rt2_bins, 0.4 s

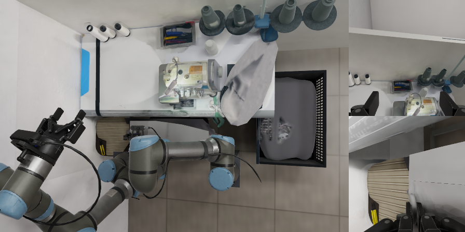R 187 288 125, 19 60 -77, 1 -79 -61, 9. L 303 78 972, 82 -14 -56, -8 -99 14, 87. Camera 270 -450 1655, 2 29 -96, 1 -96 -28

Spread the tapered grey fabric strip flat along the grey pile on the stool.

0 128 133 120 127 128 128 255 128 128 128 128 128 128 1
